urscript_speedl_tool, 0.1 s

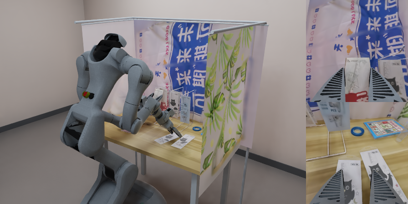R 167 889 1755, 52 78 35, 62 -6 -78, 80. L 32 682 2019, 56 -28 78, 81 0 -58, 71. Camera 915, 0 34 94, 100 0 0

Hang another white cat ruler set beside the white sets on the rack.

speedl(in_tool([0.014, -0.071, -0.004, 0.14, 0.00, 0.10]), a=5) # right
rq_move(87) # right
speedl(in_tool([0.000, 0.000, 0.000, 0.00, 0.00, 0.00]), a=5) # left
rq_move(111) # left
